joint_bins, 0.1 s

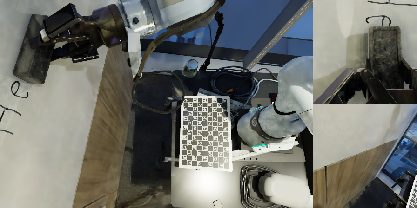R joints 28 -17 -38 -136 118 138 -53, 626 -22 512, 89 46 0, -2 6 100, 47. Camera 391 173 838, 2 -30 -95, -100 -8 0

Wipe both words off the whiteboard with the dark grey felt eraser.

128 128 128 128 128 128 128 18
